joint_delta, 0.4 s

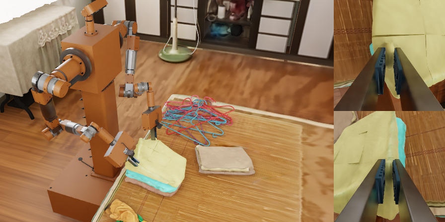R joints 79 -106 -71 -127 15 82 -14, 328 -255 155, 59 20 -78, -6 -96 -29, 9. L joints -93 -114 149 -104 11 109 -52, 336 -33 154, 16 -26 -95, -8 -97 25, 9. Camera 915 -1411 1350, -28 78 -56, 94 34 0

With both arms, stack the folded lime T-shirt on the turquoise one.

R462499460517437433489491 L505493533558531499483491
